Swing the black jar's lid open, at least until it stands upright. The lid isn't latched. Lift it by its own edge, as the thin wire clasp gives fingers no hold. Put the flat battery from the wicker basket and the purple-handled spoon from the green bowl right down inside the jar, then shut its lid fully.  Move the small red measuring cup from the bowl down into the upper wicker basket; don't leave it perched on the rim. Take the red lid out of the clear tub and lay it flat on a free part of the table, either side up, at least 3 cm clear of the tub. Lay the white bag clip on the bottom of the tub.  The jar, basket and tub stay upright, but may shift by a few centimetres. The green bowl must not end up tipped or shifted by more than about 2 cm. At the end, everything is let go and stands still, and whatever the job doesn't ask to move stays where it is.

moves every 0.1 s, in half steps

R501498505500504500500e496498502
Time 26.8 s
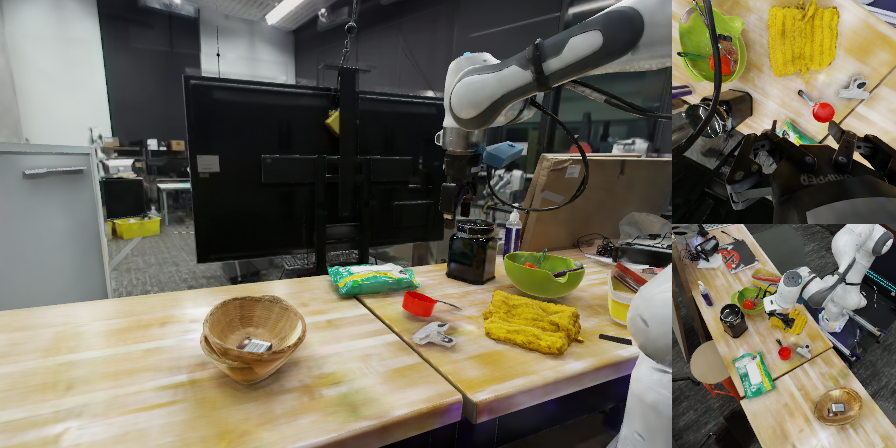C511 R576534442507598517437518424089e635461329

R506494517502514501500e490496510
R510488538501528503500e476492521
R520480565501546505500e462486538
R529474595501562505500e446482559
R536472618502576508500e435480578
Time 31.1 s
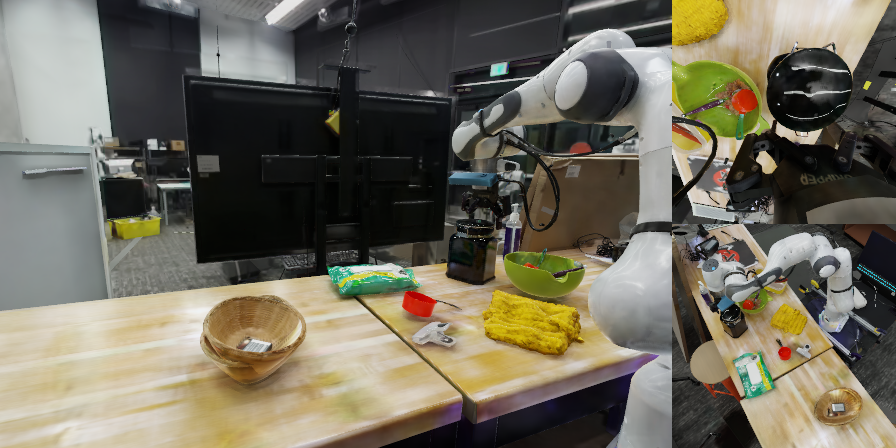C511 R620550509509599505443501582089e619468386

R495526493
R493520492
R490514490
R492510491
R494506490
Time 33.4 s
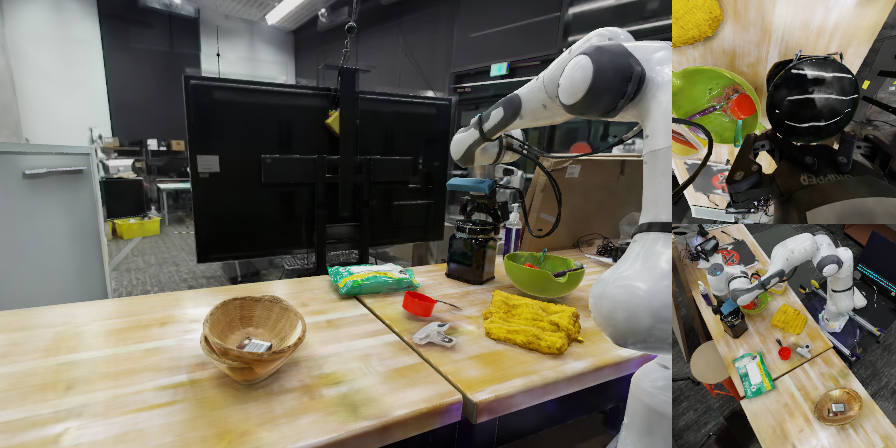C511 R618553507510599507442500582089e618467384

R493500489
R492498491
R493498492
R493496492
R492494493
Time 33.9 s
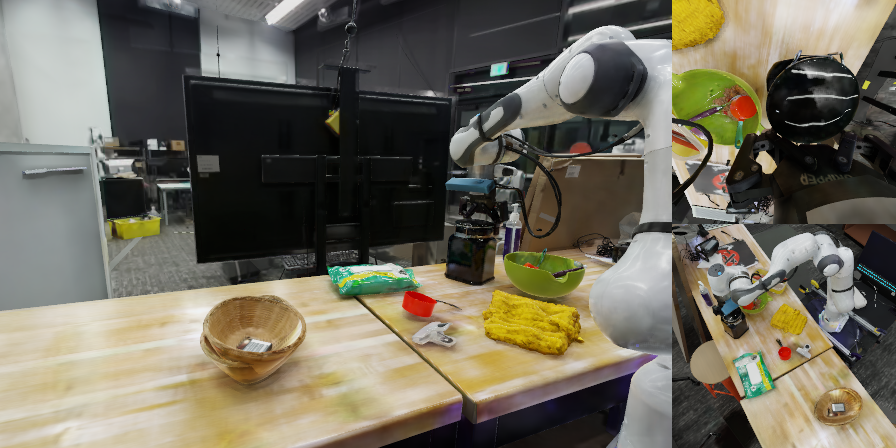C511 R617553506510599507442500582089e618466383

R492490493
R492484493
R491478492
R492472491
R490464490
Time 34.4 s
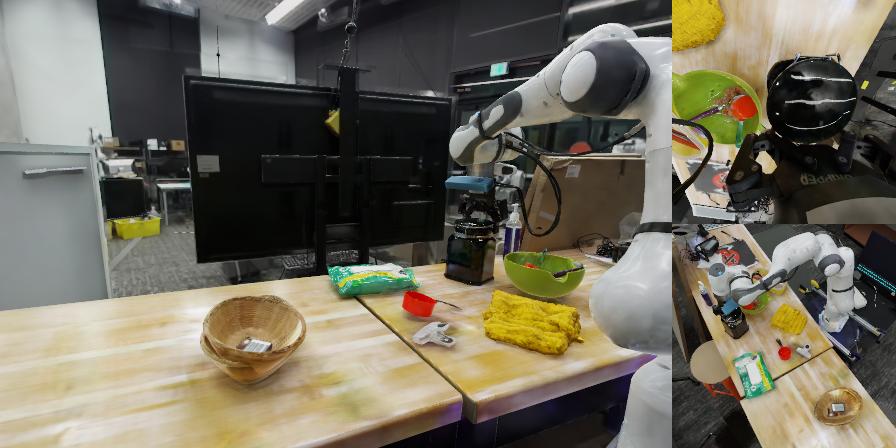C511 R617551506510599508442499582089e618466382

R490460490
R488454489
R486450488
R481444485
R476440482
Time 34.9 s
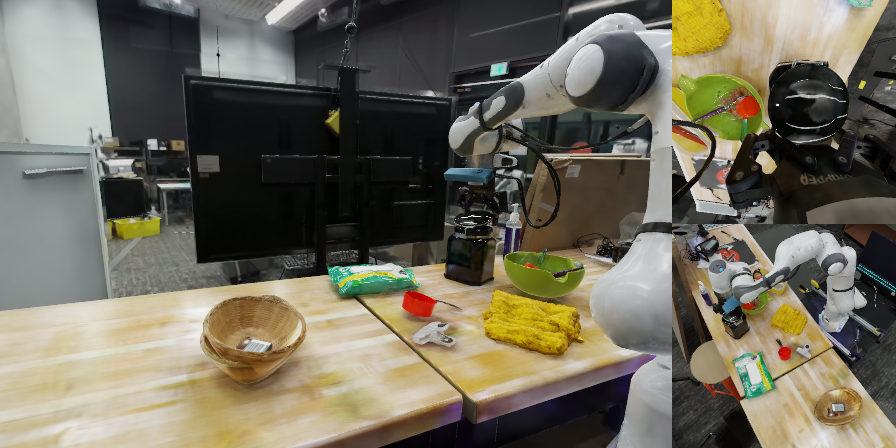C511 R615544504511599509442499582089e618464379

R469438478
R459436474
R452440468
R445446464495500501500
R441456459495500501500
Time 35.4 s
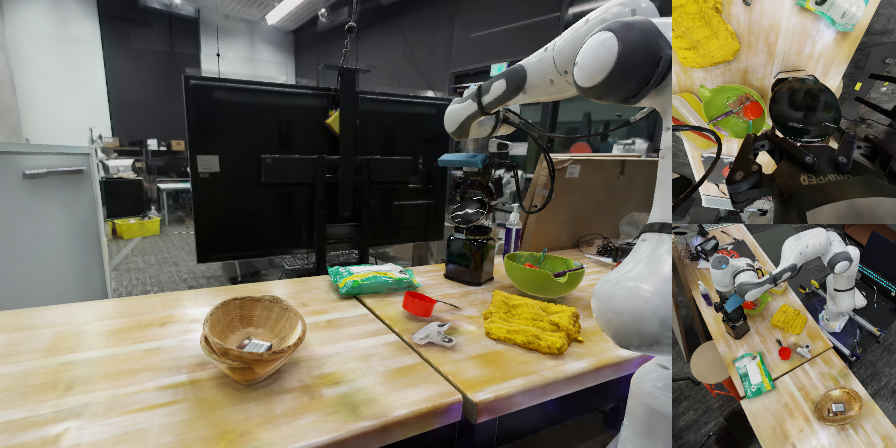C511 R608534499511599509442498582089e617463374

R439464458495500501500
R442478457495500501500
R447488460
R462496466
R474498473
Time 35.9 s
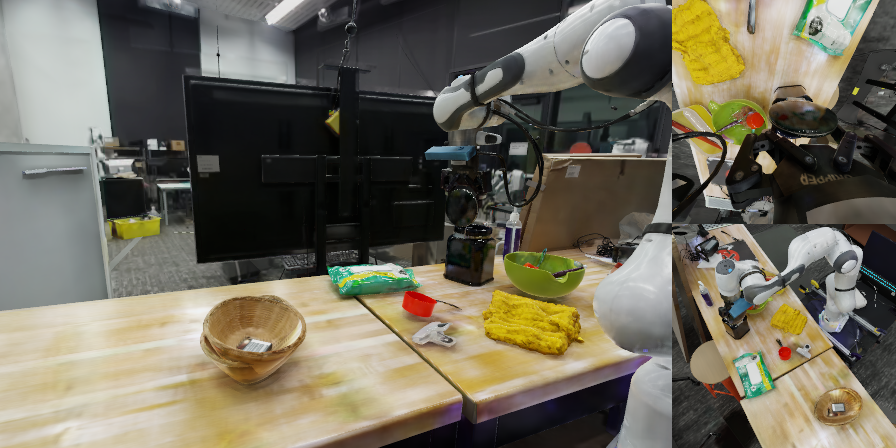C511 R597531493510599508442499582089e616461370

R488474481
R497450489
R500420496
R500396500
R497396505
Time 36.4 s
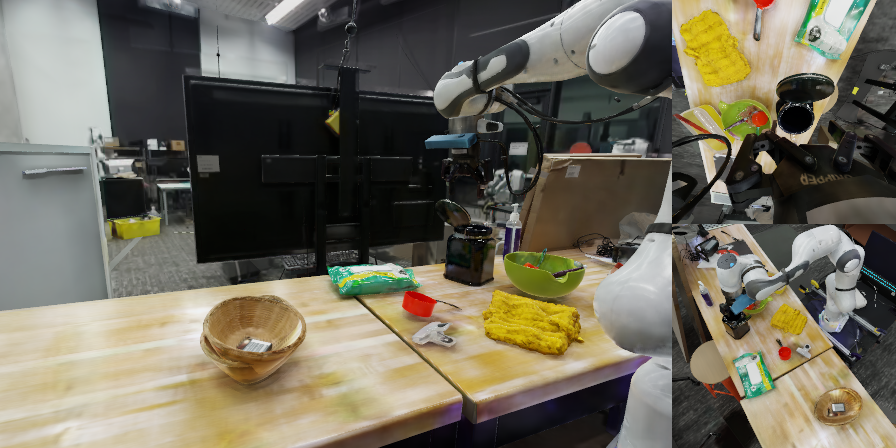C511 R597521490511599508443499582089e616461367

R495406509
R494438510
R495466513495496501500
R495486513495496501500
R494494515495496501500
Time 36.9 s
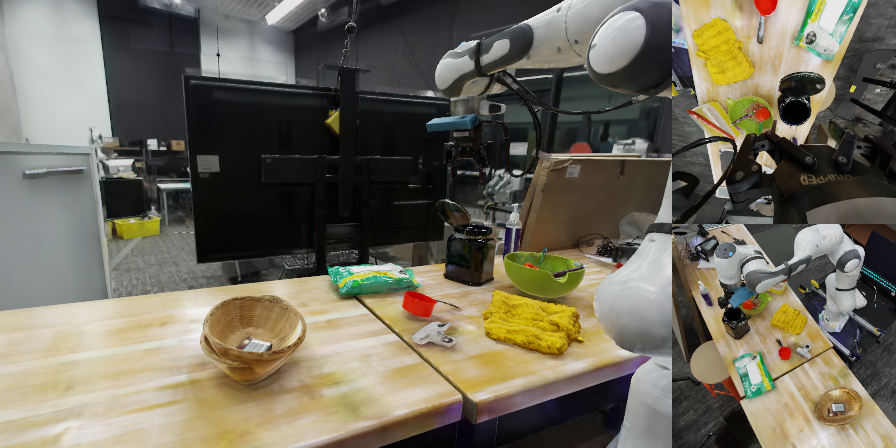C511 R597512489511599509444499583089e616461367

R494496515495496501500
R494494515495496501500
R496492516
R498488515
R500488512
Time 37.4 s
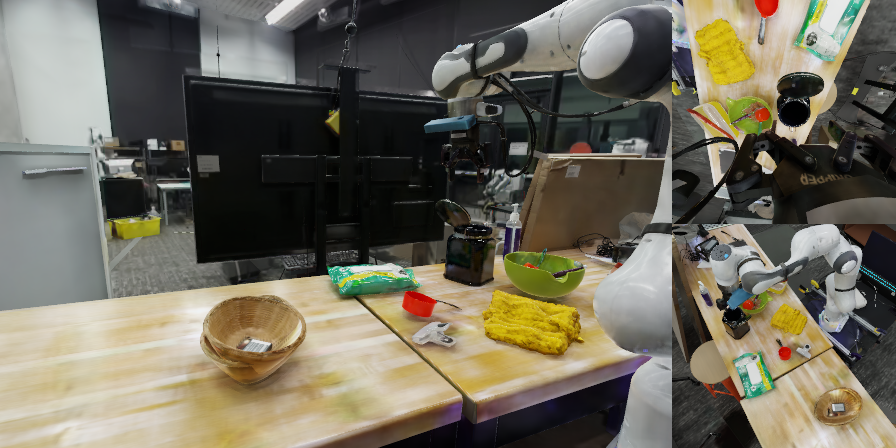C511 R596513491511599506443501582089e615462371

R501488505
R500492500
R498498496
R496502495
R496504495
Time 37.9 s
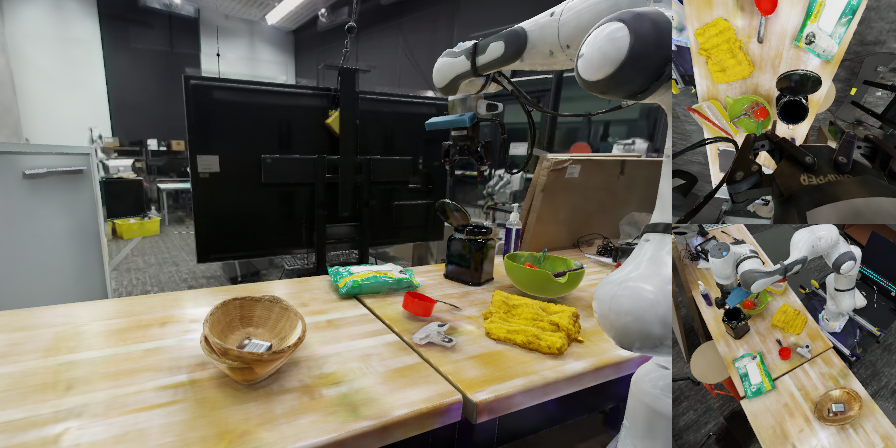C511 R597511492510599506442501582089e615462372

R498502496
R500502496
R500502496
R502502497
R502502497
R502502497
R502502497
R502502497
R502502497
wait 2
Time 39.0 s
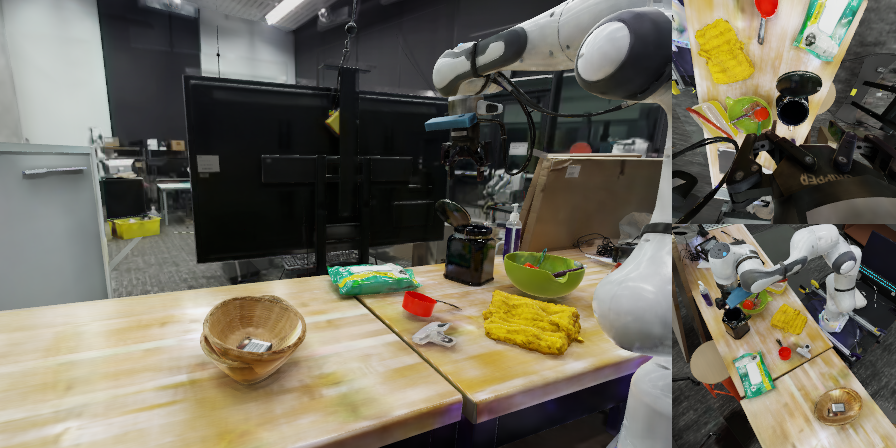C511 R596512492510599506442501582089e615462372

hold
hold
hold
hold
hold
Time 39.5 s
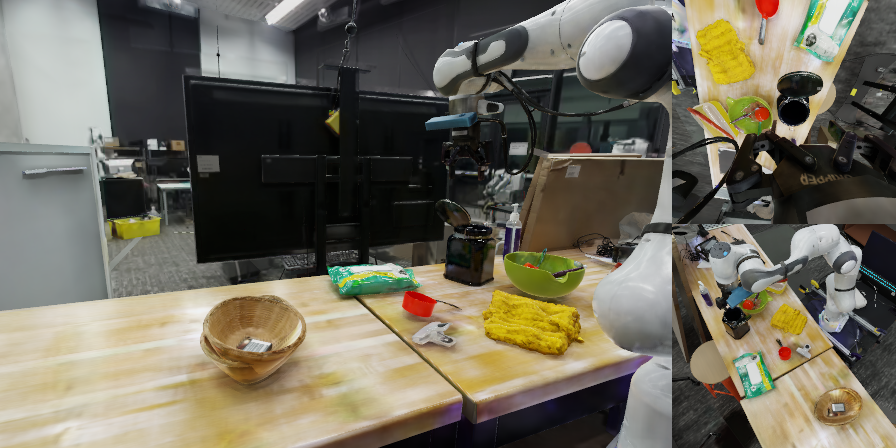C511 R596512491510599506442501582089e615462371

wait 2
R483506502501498503500e497500501
R438518495499490506500e491502504
R373538480494480510500e482504508
R300558459490468513500e468506512
R238578430486458517500e454510515
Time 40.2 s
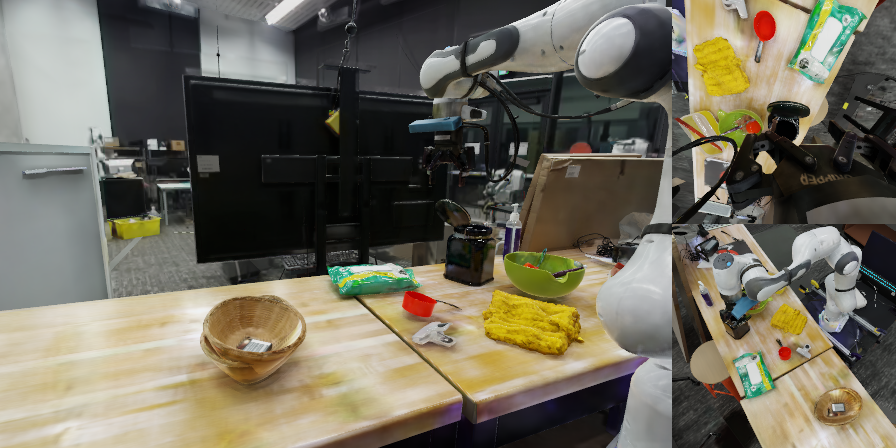C511 R576517486502600503434499575089e613462371

R301562446489468512500e463510516
R280574418486466513500e454512515
R253582379481462517500e446514513
R309564402483470513500e456512512
R281576359481462512500e443514507
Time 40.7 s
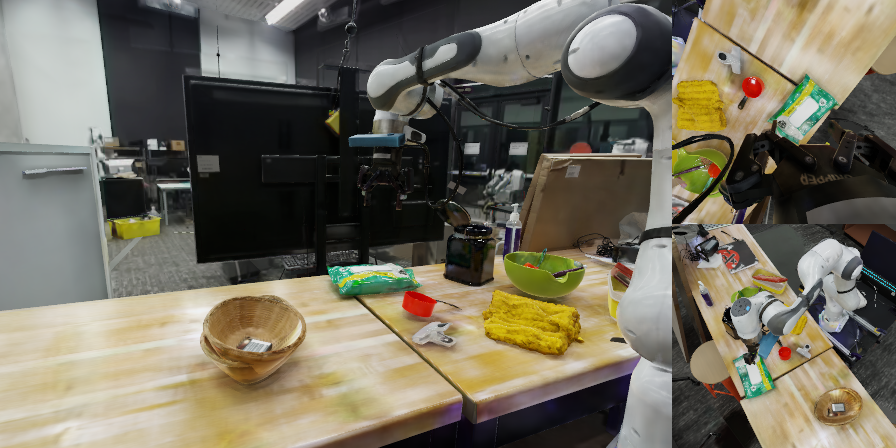C511 R531531465492599491418498557089e604463371

R265584315477460512500e436516500
R321566354482468511500e447514500
R316574314482464508500e440516491
R322576283477464508500e436516484
R371556334483474506500e450514487
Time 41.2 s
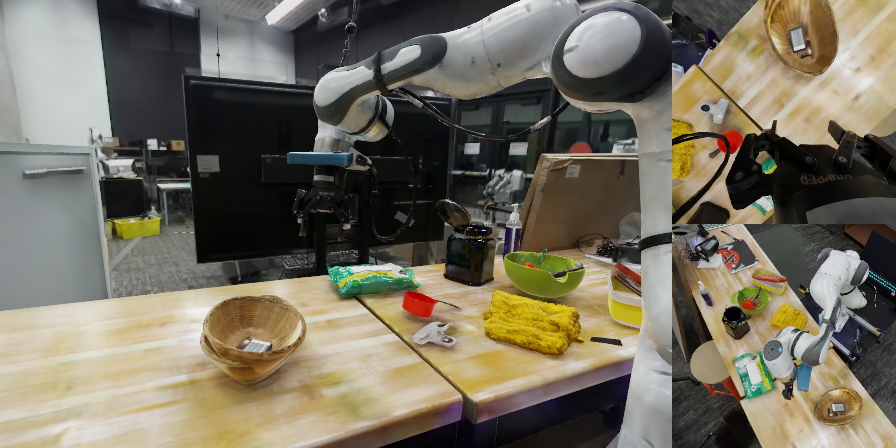C511 R497542432488596476407498538089e595465370

R375562311482470503500e445514480
R390562301481472501500e445516475
R399562290481472501500e445516471
R418556313486474501500e451514472
R447542371491482499500e464512479
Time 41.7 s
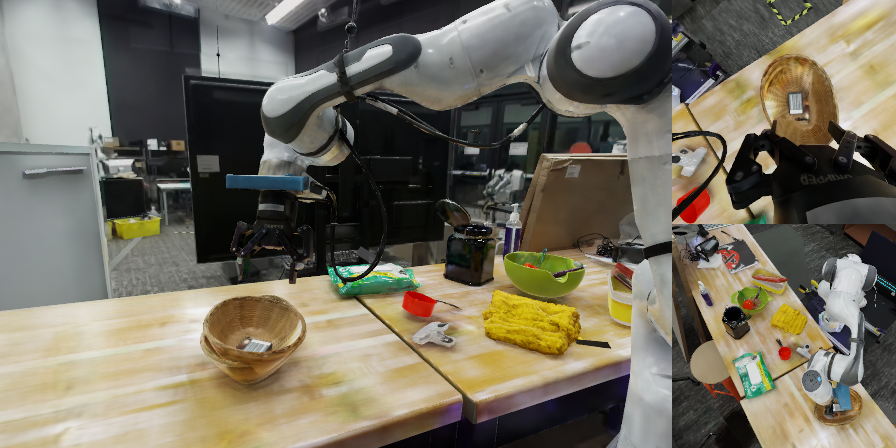C511 R474554389492592461402499518089e586467364

R473524438496490500500e477508492
R488510484
R495504504
R495504504
R493504500
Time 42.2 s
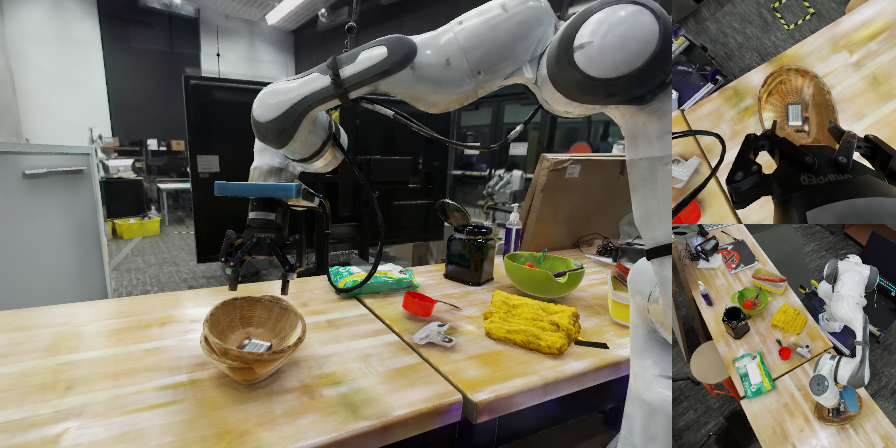C511 R473556384493591460401499516089e585467363

R493504496
R493504496
R493502496
R494500499
R495498501
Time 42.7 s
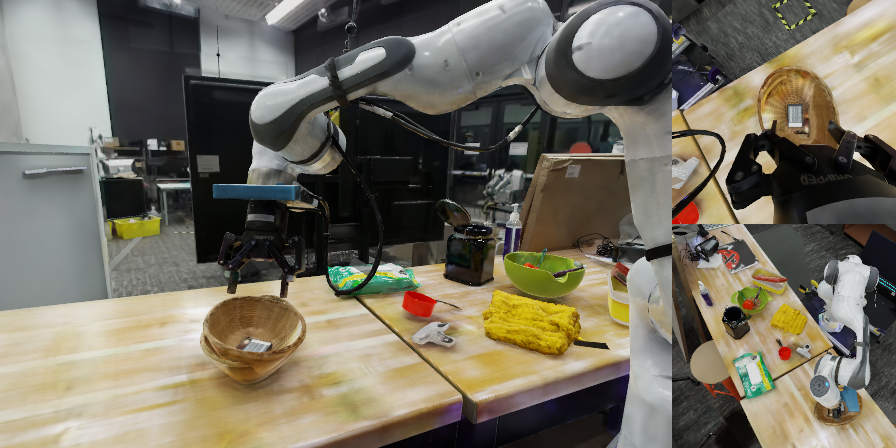C511 R473556383494591460401500515089e584468363

R495498504
R496498502
hold
hold
hold
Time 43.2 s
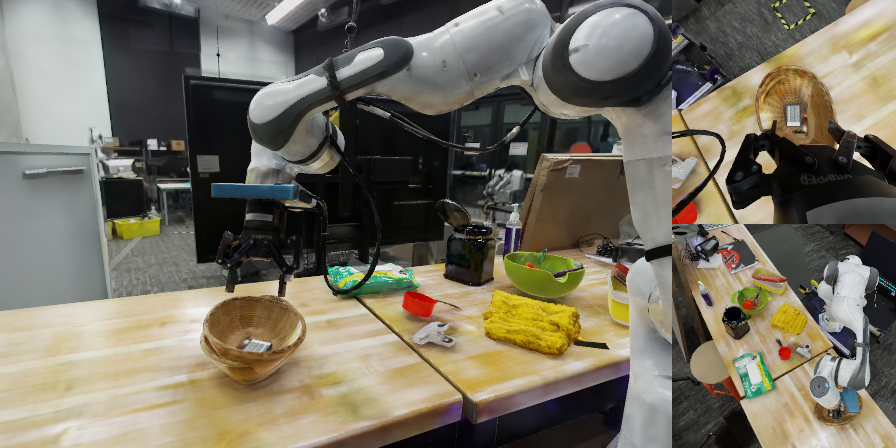C511 R472556384493591460401499515089e584468363

hold
hold
R506528497499498497464
R510558494499496497464
R510558494499496497466
R509568496500496500477
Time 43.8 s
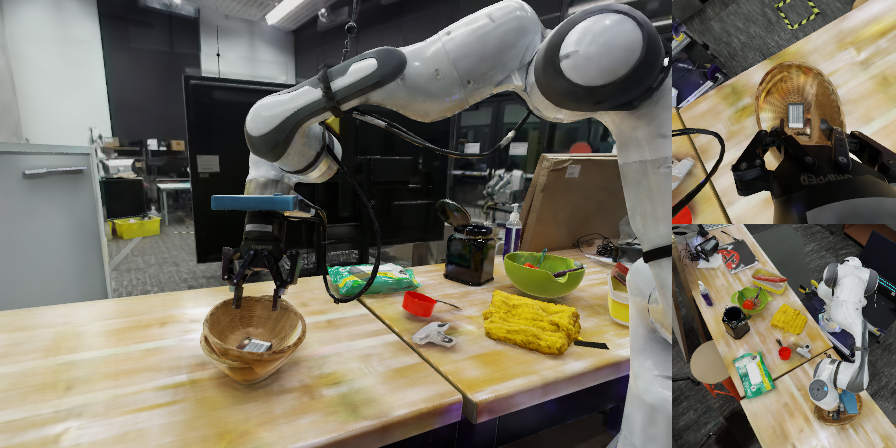C511 R472562383496591459401502513061e582469364

R506566497501498503487
R506564497
R507556495
R507546495
R506538497
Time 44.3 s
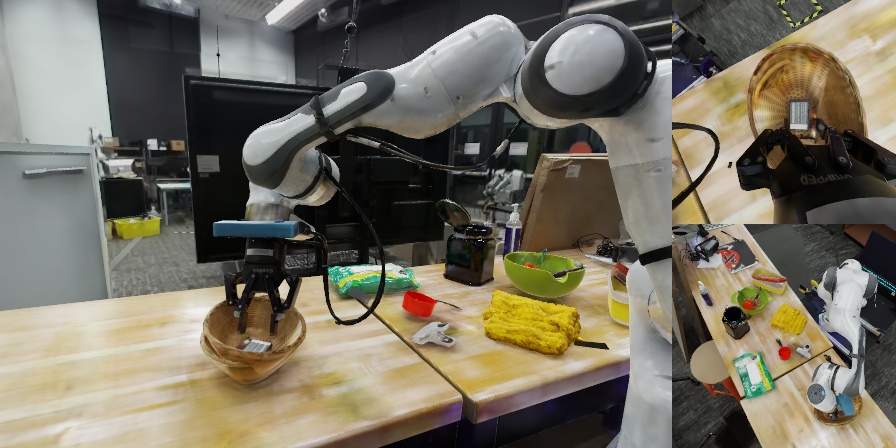C511 R473572383497591459401502512053e579471365

R506530497
R506526497
R505526496
R505526496
R505526496
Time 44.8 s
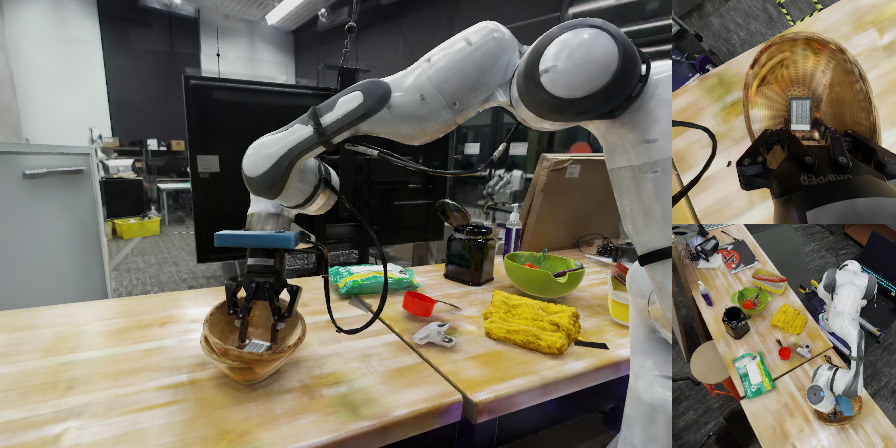C511 R473576383496591459401502512053e578472365

R505522496
R505516496
R505510496
R506510497
R506510497
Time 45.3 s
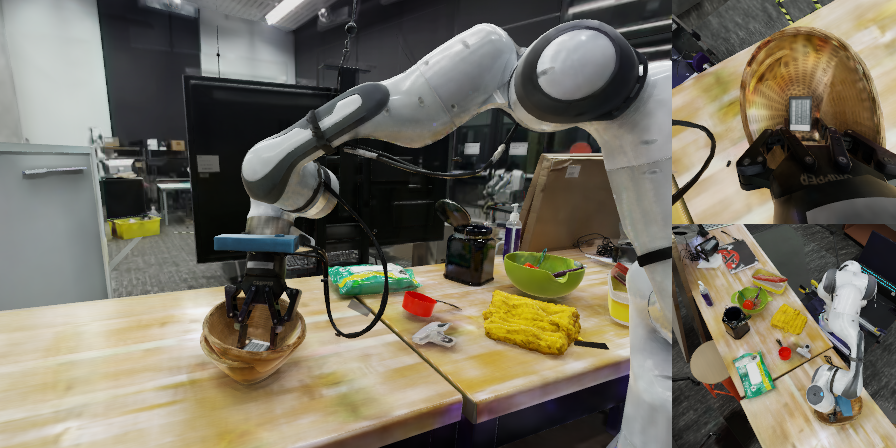C511 R472578383496591459401501512053e577472365

R507510495
R509508496
R510508494
R512508495
R512508495
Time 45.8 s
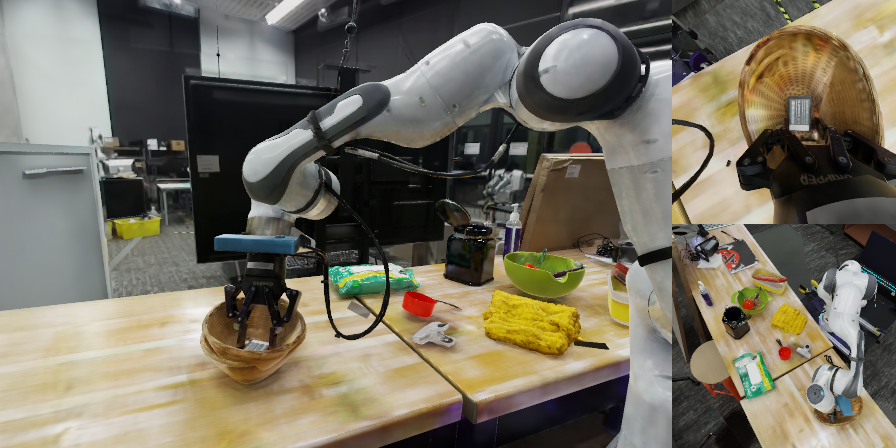C511 R472578383495591459401500513053e578472365

R512506495
R512506495
R512506495
R512506495501500498460
R512506495499500497460
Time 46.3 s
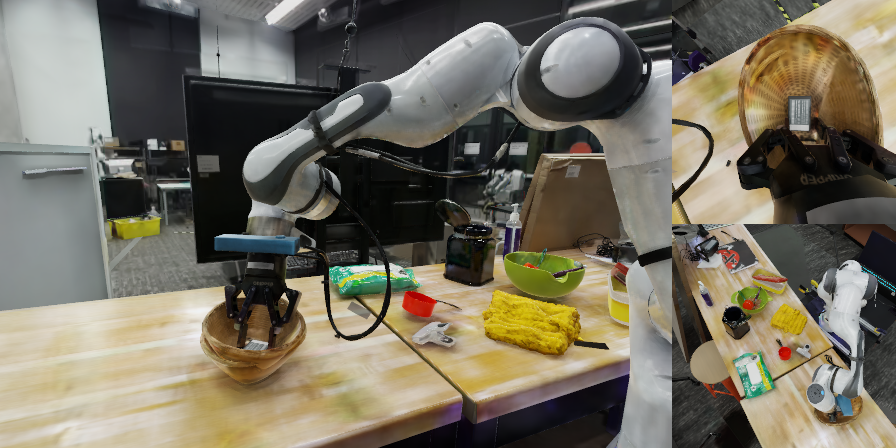C511 R472578383494591460401499513046e578472365

R512506495499500497460
R515510495499500497460
R512510495499500497460
R512508495499500497460
R512508495
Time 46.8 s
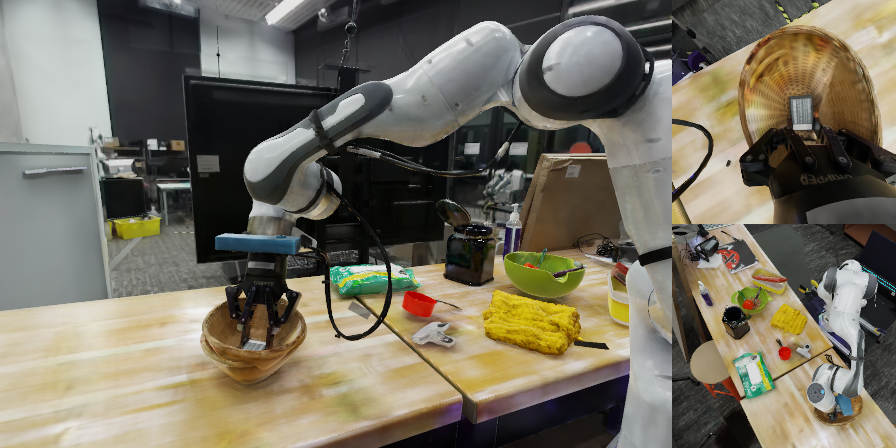C511 R472578383494591460401499513041e579471365

R511508497
R509508496
R509508496
R509508496
R509508496
R509508496
R509508496
R509478496
R509448496
R509406496
R508366498
R503340502
R502330508
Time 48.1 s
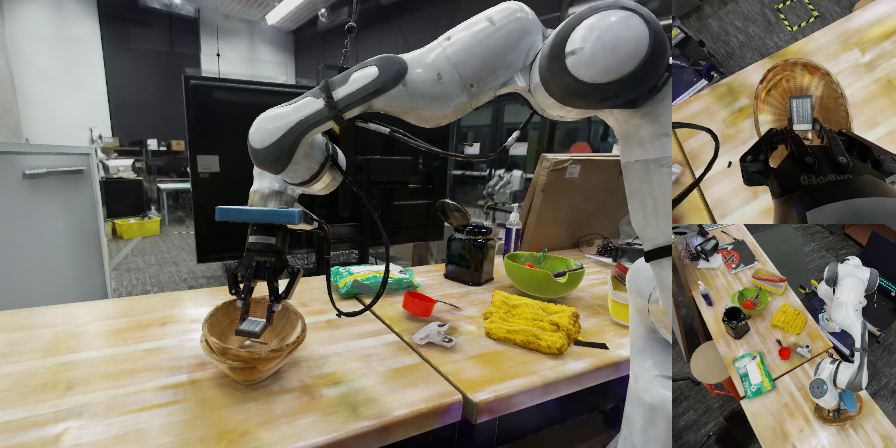C511 R473566381493591458401498512041e583468363

R502334513503502495490
R503340515504502493490
R502344517504502493490
R501346519504502493490
R500364521504504493490
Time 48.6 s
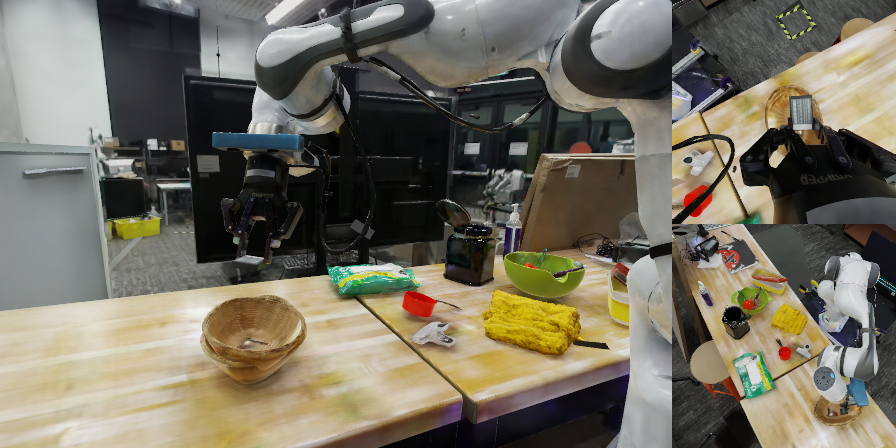C511 R473535380493590457401497511041e588466361

R501380522505504491490
R501418522505504491490
R501450522505504491490
R500474521504504493490
R500486521504504493490
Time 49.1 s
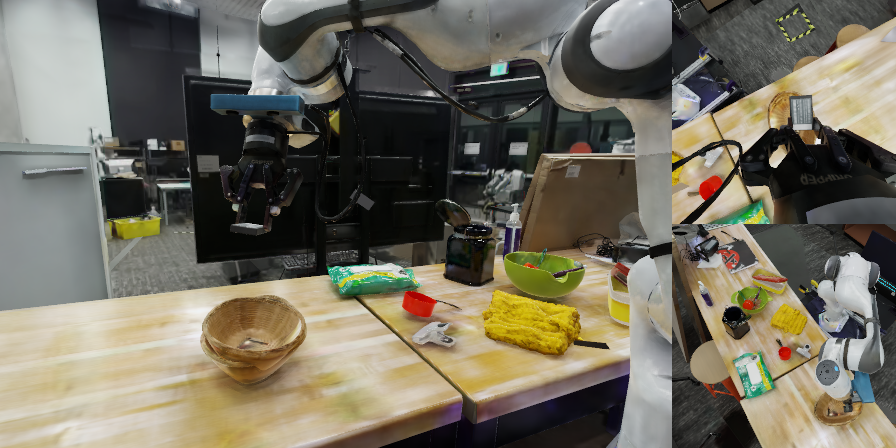C511 R473524381493590458401498511041e588466362

R501488519504504493490
R497484517503502495490
R493482512
R493482508
R494486503
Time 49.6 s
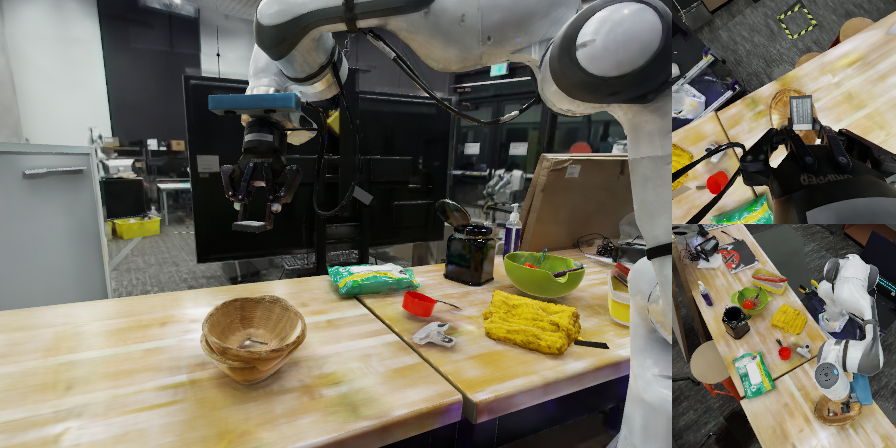C511 R473523383496591459401501513041e586467363

R497492501
hold
hold
R501502498
R501502498
R501502498
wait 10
R505504499501500498490e505496496
R514514499506502494490e508496493
R528530500511504488490e511492488
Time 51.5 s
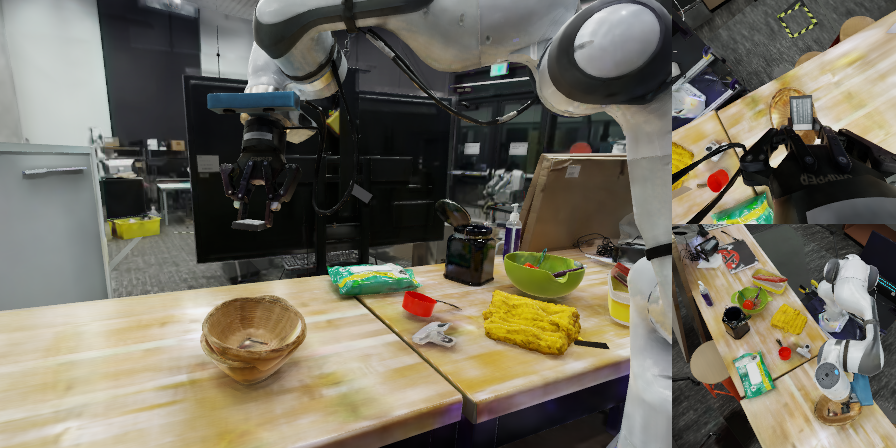C511 R473523383496591460401501512041e585467363

R543546502518506480490e519488483
R559558502526510475490e527484476
R576566504535512472490e536478470
R590572508543512469490e546474464
R603574513550512469490e555472460
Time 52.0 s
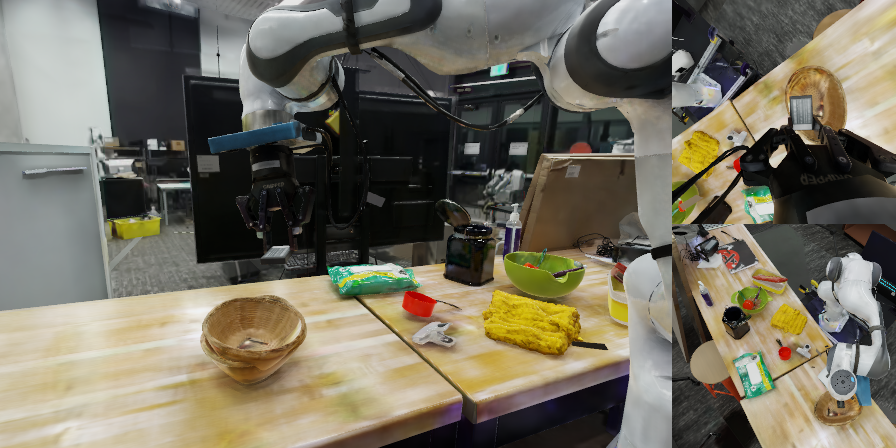C511 R485536386515597478403519518041e588465359

R614574519555510469490e562470460
R621572526561506470490e570470459
R626566533568502474490e576472460
R625558539572498479490e582472462
R620550541573492484490e588474463
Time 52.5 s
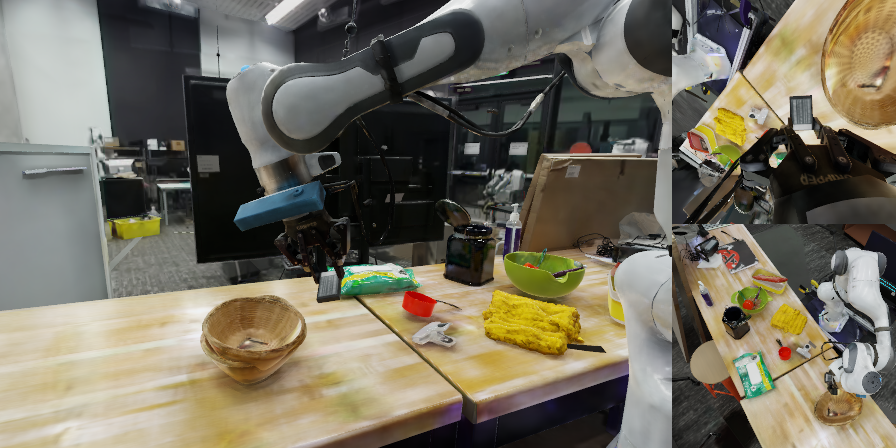C511 R506549393537591519410530530041e596462353

R612540541574486492490e592476468
R603532538573478498490e598478471
R588524532572470502490e600480474
R576518525569464508490e601484477
R560514516562458512490e600488483
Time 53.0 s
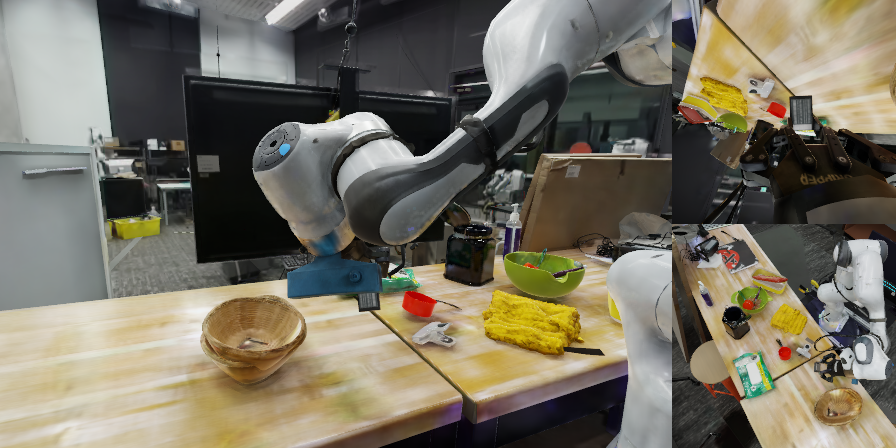C511 R522555401535567565407520529041e607459349

R549514507556454516490e599490488
R539514497550450517490e598494494
R532514488543448518490e594496496
R525518480534448517490e590500501
R519518474527450518490e585502505
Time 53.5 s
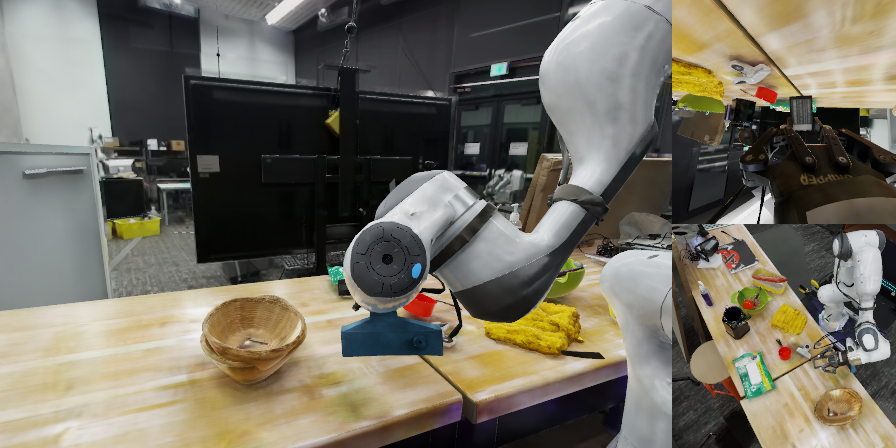C511 R527558401507542590400507504041e619458347

R516518472521452516490e578504505
R512518470515456513490e571504509
R512516470510464510490e562504508
R510514474506470510490e553504508
R506508481500478507490e543504506
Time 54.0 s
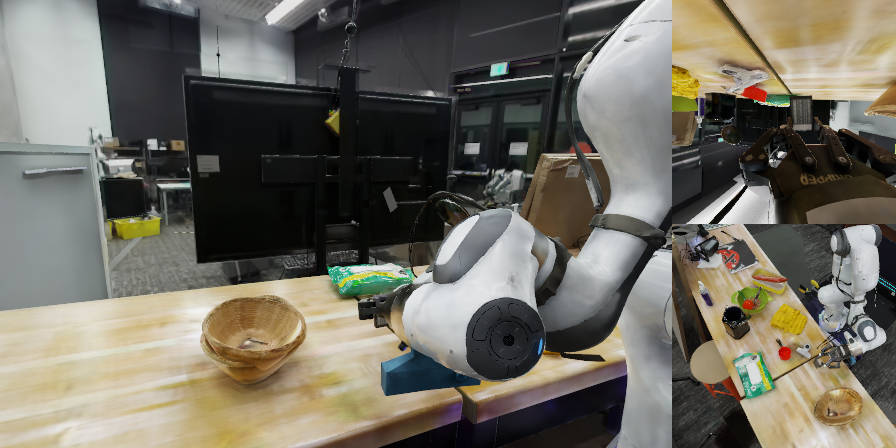C511 R529561397483531593402502481041e626458348

R502504488499486506490e534504506
R502500492498492503490
R500500493496494502490
R499500495
R498500496
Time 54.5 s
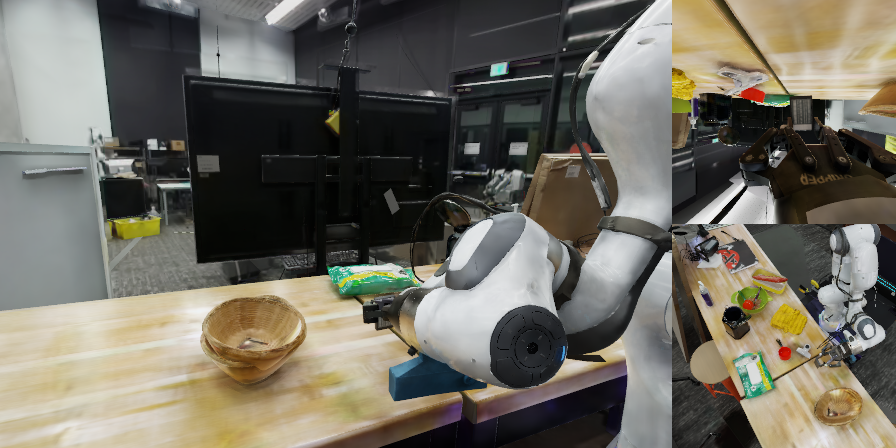C511 R529562396479531593403501478041e629458348

hold
hold
hold
hold
hold
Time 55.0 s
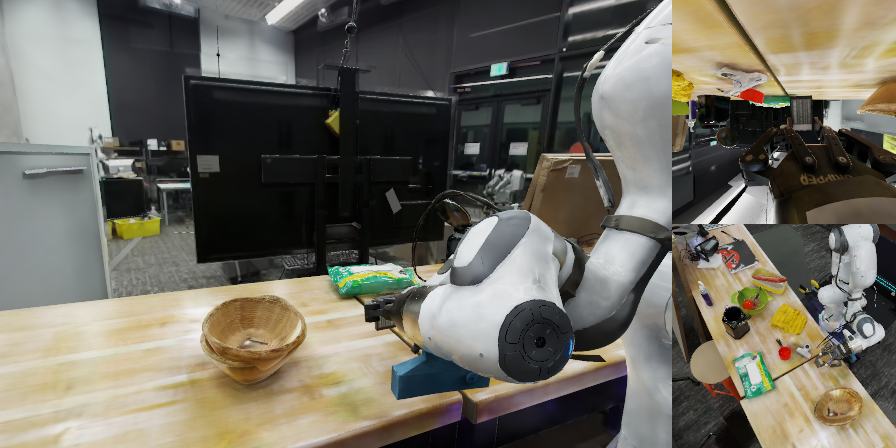C511 R529561396478532592403499477041e631459349

hold
R500520500
R500536500
R500542500
R499546502
R497544501
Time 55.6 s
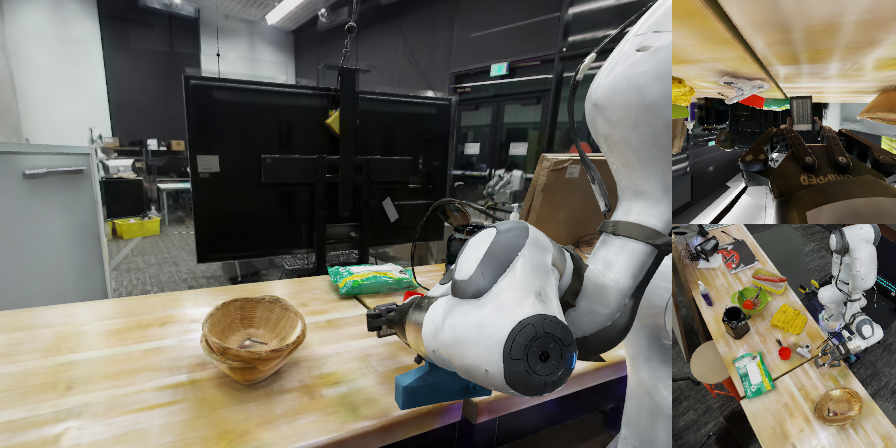C511 R530566396477532592403500476041e628458348

R495540501
R495536501
R493530500
R492528502
R490528501
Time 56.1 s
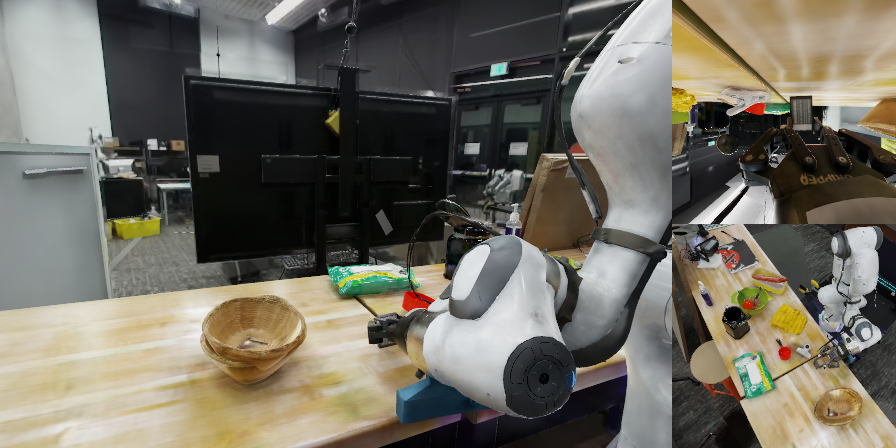C511 R530571396477532592403501475041e623458348

R490528501
R490522501
R490516501
R488512500
R488512500
R488512500
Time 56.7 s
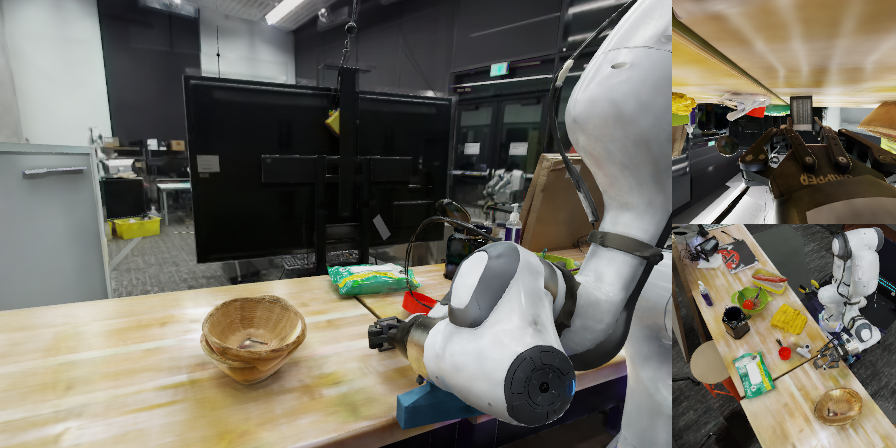C511 R531572396477532592403501475041e620458348

R488512500
R490512501
R493512500
R497512501
R500510500
